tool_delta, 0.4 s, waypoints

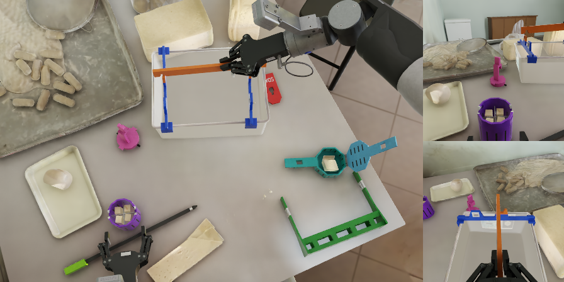R 30 789 447, -87 48 -7, -7 3 100, 7. L -185 921 105, -14 31 94, 99 0 14, 70. Camera 968, 0 94 33, 100 0 0

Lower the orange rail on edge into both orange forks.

R498507500500500500493 L500500499500500500499
